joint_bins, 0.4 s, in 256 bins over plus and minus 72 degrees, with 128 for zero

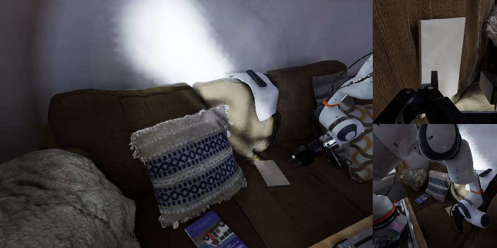R joints -17 63 -8 -105 76 126 -76, 492 -84 249, 18 68 -71, 18 69 70, 53. Camera -15 762 994, 76 -33 -56, -36 -93 7

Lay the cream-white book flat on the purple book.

125 142 129 143 128 125 128 117
